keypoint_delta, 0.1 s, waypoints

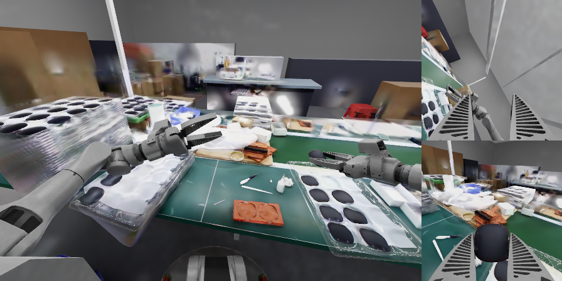R 461 416 585, -38 37 85, 90 -7 44, 72. L 16 234 501, 94 -30 14, -22 -87 -44, 83. Base. Camera 613, 0 50 87, 100 0 0

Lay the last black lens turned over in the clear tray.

R508504504513506507496509494 L497501498500498499500506503 B500500500
